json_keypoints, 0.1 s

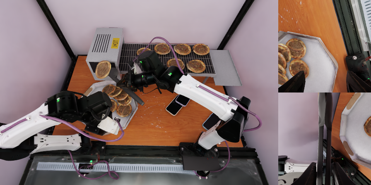R 211 101 324, 7 87 -49, 21 -49 -85, 18. L 56 152 248, 9 -29 -95, -94 30 -18, 50. Camera -147 1 851, 52 2 -85, 2 -100 -2
{"right": {"points": [202.8, -3.9, 382.0, 207.4, 109.8, 339.6, 215.4, 91.4, 307.8]}, "left": {"points": [45.5, 187.8, 361.9, 23.4, 162.9, 241.4, 88.9, 142.0, 254.0]}}

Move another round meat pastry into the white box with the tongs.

{"right": {"points": [194.2, 17.1, 347.5, 182.5, 132.7, 313.3, 186.6, 119.9, 283.9]}, "left": {"points": [52.3, 186.3, 379.1, 24.4, 152.4, 262.1, 89.4, 129.0, 274.4]}}
